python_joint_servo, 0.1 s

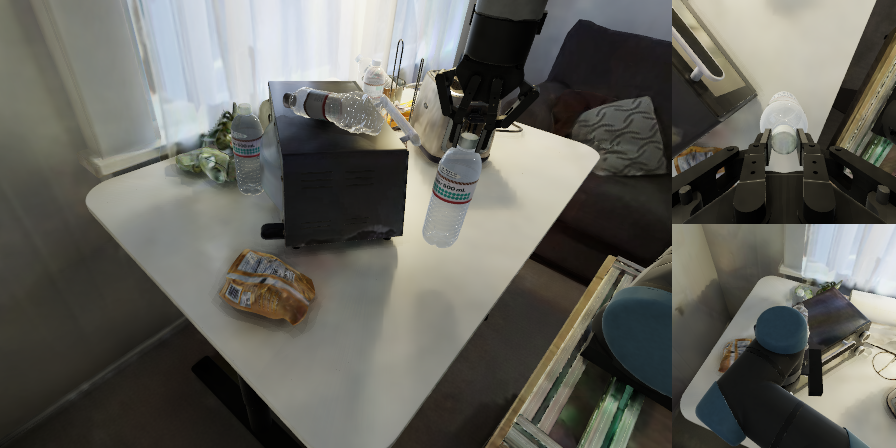R joints -191 -114 123 -99 -90 59, 333 71 255, 0 0 -100, -94 -35 0, 25. Camera 138 570 476, 52 -59 -62, -72 -69 6
arm.servo_j([-3.332, -1.989, 2.155, -1.736, -1.575, 1.026])
arm.gripper.move(0.025)

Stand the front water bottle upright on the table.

arm.servo_j([-3.579, -2.101, 2.289, -1.763, -1.572, 0.781])
arm.gripper.move(0.010)
